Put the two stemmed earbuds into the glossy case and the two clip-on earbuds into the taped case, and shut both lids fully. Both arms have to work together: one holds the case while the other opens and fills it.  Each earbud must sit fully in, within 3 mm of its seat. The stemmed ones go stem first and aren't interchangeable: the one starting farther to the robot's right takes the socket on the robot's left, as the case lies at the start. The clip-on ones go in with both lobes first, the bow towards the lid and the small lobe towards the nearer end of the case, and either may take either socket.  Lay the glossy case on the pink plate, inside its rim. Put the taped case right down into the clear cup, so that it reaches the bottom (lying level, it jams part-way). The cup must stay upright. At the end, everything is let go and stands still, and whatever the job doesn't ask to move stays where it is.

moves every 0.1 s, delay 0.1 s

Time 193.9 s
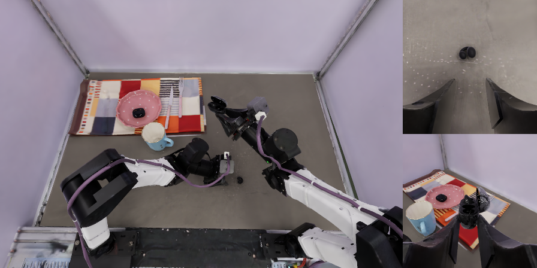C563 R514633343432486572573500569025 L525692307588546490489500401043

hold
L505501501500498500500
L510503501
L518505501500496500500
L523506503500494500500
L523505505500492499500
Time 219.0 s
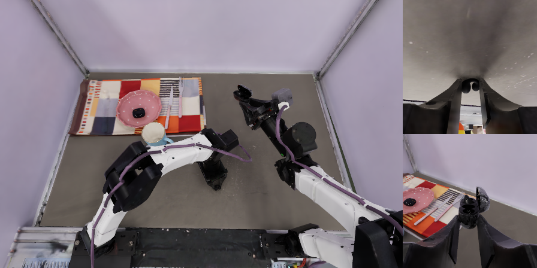C563 R533633353448486584585501553025 L513700302505599487593501538026

L501501500500500500485
L501501500500500499485
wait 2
L499495499
L499489499
L498475499501500500490
L499460500
R491493494500497500490 L495454501507501497490
R482485488500494500490 L493451504513503494490
R470481481501490499490 L489461504517504493490
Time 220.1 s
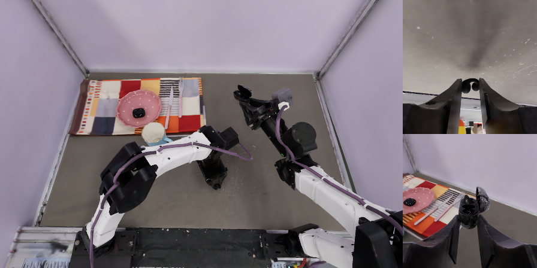C563 R533633352448486584585501553025 L512693302506599488593498538026

R460479477501487499490 L486475506518504494490
R455479477501486500490 L489487508519505495490
R454488477502486499490 L492491510520506495490
R455497477502486499490 L494490512522506494490
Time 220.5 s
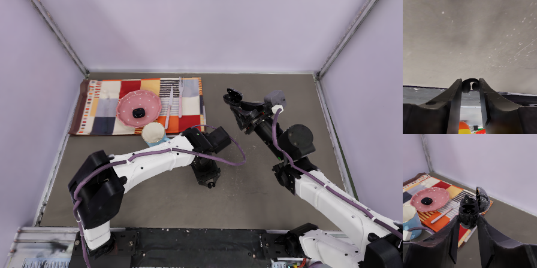C563 R523629346439486578579501562025 L506685301511599501593489536026

R456504477502487499490 L496486513522506492490
R460511479503488499490 L495481516525507490490
R462518481503489499490 L495479517528507490490
R474516488502492499490 L494476518530508489490
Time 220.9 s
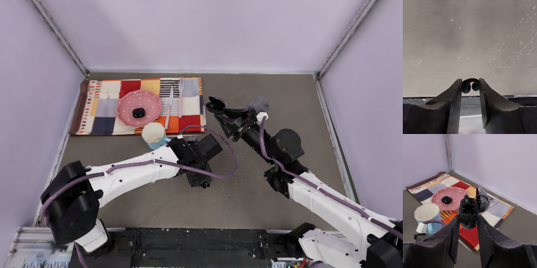C563 R511630339429485569570500572025 L501684301517597516593479529026

R484509493502495500490 L496474519532508489490
R492499497503498501490 L497471521532508489490
R494497497504498501490 L498470523533507489490
R494500497502498500490 L499468523533507489490
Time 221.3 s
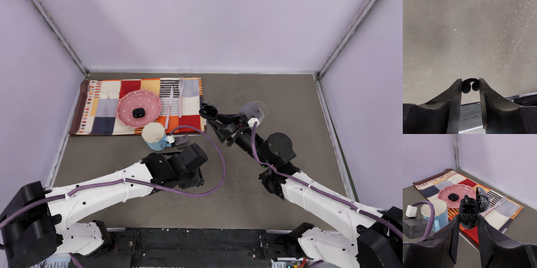C563 R507633337426485566567500574025 L496679302528589537592465515026

R494502497 L499466523533507489490
R494503498 L499463523533507489490
R495503498 L500459523533507489490
R497502499 L501456523534506489490
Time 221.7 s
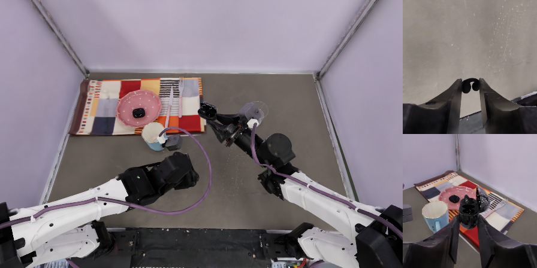C563 R506633337426484565566499575025 L493673305539574555589454499026

L501453524534506488490
L501451524534506488490
L501448524533506488490
L501445524533505488490
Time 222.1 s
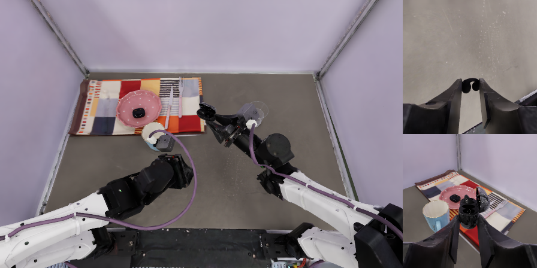C563 R506633336425485565566498575025 L491665308550554568583448479026

L500443525533505488490
L500442522533505488490
L501440521533506488490
L502437519533507487490
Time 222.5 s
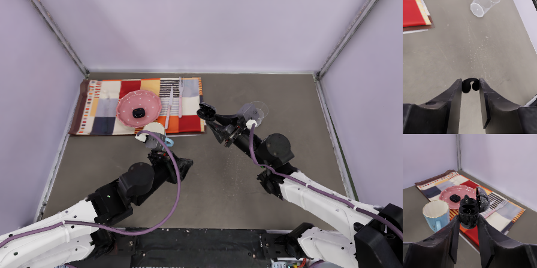C563 R506633336425485565566498575025 L489656312557533575578448465026

L502434518534508487490
L502432517534509487490
L501430515535509487490
L503430514534509487490
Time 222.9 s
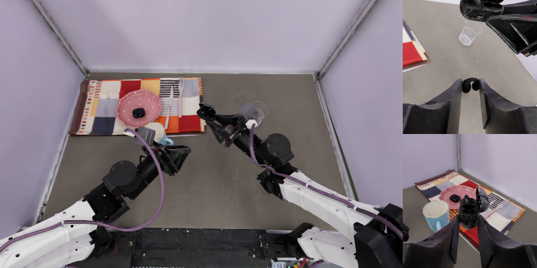C563 R506633336425485565566498575025 L488642319563506578570452447026

L504435513533509489490
L511447515529508491490
L516454517525507492490
L515459513521505493490
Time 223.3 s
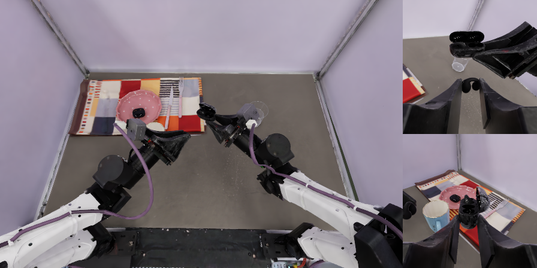C563 R506633336425485565566498575025 L489632325567485572563459434026

L515460513517503493490
L512461512516502493490
L512467513513501494490
L511474513511500495490
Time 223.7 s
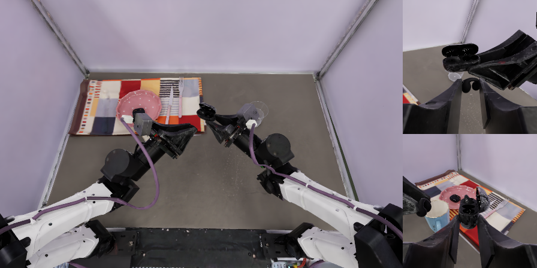C563 R506633336425485565566498575025 L493629328570478568559463428026

L509476511510500496490
L508475510510500496490
L508475509509500496490
L508477509509500496490
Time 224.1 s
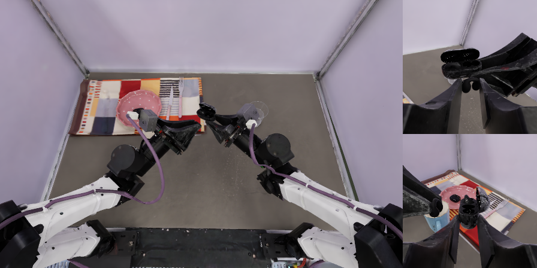C563 R506633336425485565566498575025 L496629331570477568558464427026

L508478509508499496490
L507479508508499496490
L506478506508500496490
L504477505509500496490
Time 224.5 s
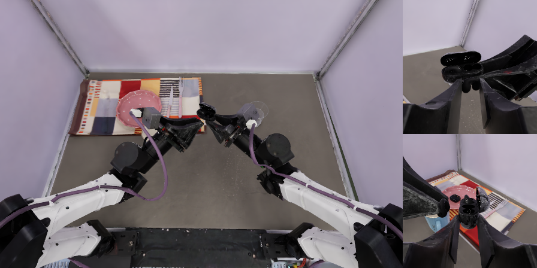C563 R506633336425485565566498575025 L497629333570476568558464427026

L503477504508500496490
L503477503508499496490
L503478503508499497490
L503478503508499497490
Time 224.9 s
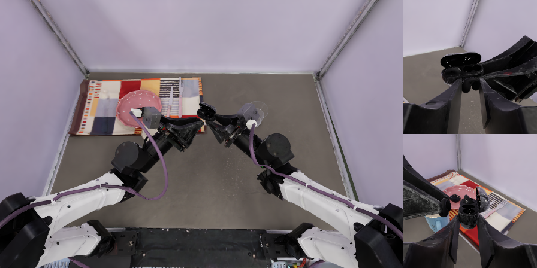C563 R506633336425485565566498575025 L498629333569475568558464427026

L502480503507500497490
L501488502505500498490
L500496501
L500500500
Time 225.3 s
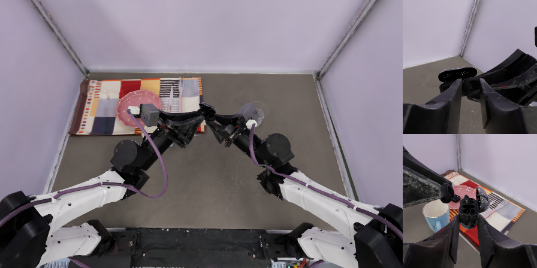C563 R506633336425485565566498575025 L498623334568469566558467425026

hold
hold
hold
L501502499
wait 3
L501502501
L502502503
L505501506501500500490
L508501510
